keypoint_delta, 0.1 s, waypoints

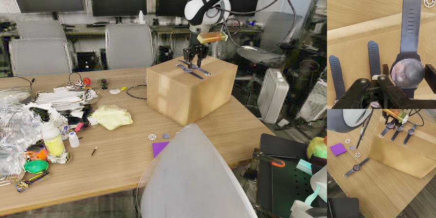R 162 379 963, -4 100 4, -86 -2 -51, 48. Camera 700, 2 55 83, 100 -3 0

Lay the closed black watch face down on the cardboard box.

R458520530470499480538501520
